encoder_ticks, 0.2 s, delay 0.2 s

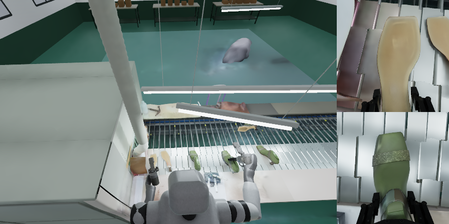R joints 5 38 13 -83 -14 65 56, 438 -486 125, 41 4 -91, 11 -99 0, 46. L joints 14 9 11 -106 -35 44 37, 403 234 46, 62 13 -77, 23 -97 2, 50. Camera -95 79 1362, 68 0 -74, -2 -100 -2
2105,2480,2201,1107,1885,2782,2683,46,2210,2149,2168,838,1651,2553,2470,50

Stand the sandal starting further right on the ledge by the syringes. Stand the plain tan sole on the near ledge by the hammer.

1869,2450,2389,937,1906,2802,2693,0,2433,2202,2166,676,1665,2502,2458,9
